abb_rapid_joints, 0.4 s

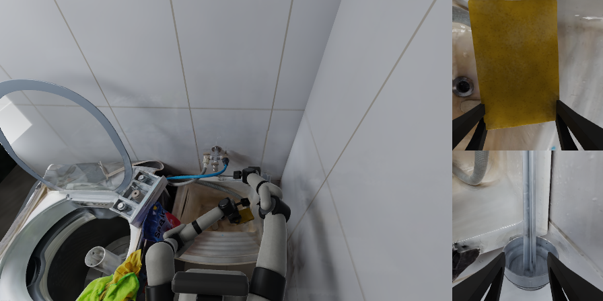R joints -92 9 -113 -52 46 31 -33, 583 -175 97, 35 -20 -91, 92 -8 37, 45. L joints -23 8 -49 -100 -35 77 -74, 415 -71 -42, -9 -33 -94, -92 -33 20, 64. Camera -91 -49 1108, 66 4 -75, 4 -100 -1
T_ROB_R: MoveAbsJ [-91.8,8.9,-112.6,-52.4,45.5,30.5,-33.1], vmax, fine, tool0;
T_ROB_R: g_MoveTo 45.1;
T_ROB_L: MoveAbsJ [-22.6,8.1,-49.2,-99.6,-35.0,77.4,-73.9], vmax, fine, tool0;
T_ROB_L: g_MoveTo 64.4;

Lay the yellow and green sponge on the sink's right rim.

T_ROB_R: MoveAbsJ [-91.7,8.5,-112.3,-51.9,45.6,30.9,-33.4], vmax, fine, tool0;
T_ROB_R: g_MoveTo 45.9;
T_ROB_L: MoveAbsJ [-32.4,11.7,-57.6,-111.4,-32.0,79.3,-80.7], vmax, fine, tool0;
T_ROB_L: g_MoveTo 58.0;
